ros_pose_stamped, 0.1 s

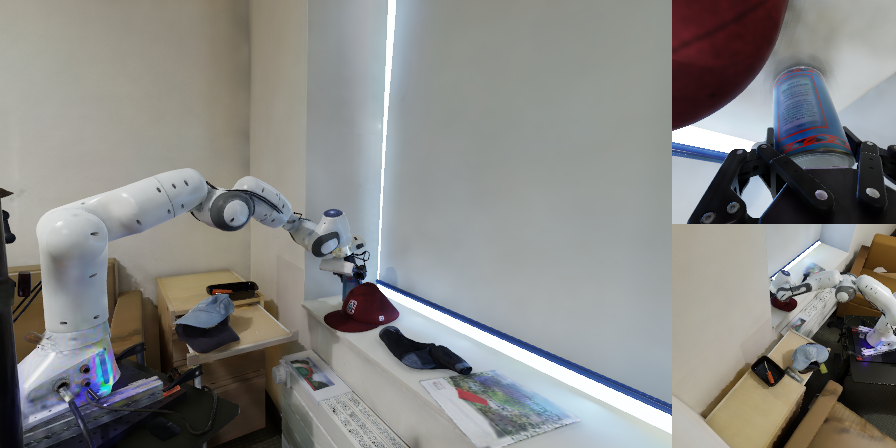R 864 -257 130, 51 0 -86, 2 100 1, 75. Camera -386 -825 539, 88 46 -12, 46 -89 3
pose: {position: {x: 0.8643, y: -0.2571, z: 0.1304}, orientation: {x: 0.011, y: 0.965, z: 0.002, w: 0.262}}
gripper: {position: 0.0752}

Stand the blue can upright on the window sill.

pose: {position: {x: 0.8628, y: -0.2631, z: 0.1289}, orientation: {x: 0.014, y: 0.966, z: -0.005, w: 0.258}}
gripper: {position: 0.0351}
